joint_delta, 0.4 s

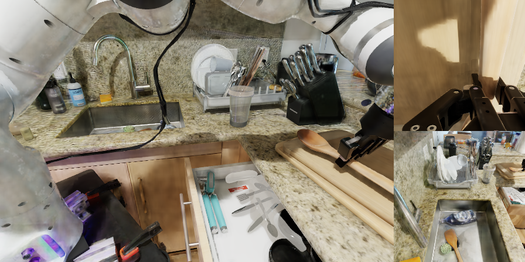R joints -29 49 -17 -69 31 107 -117, 603 -420 62, 12 28 -95, -89 46 2, 22. Camera 48 -444 366, 62 63 -46, 71 -71 -1

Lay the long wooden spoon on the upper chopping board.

R482535515542521499497478
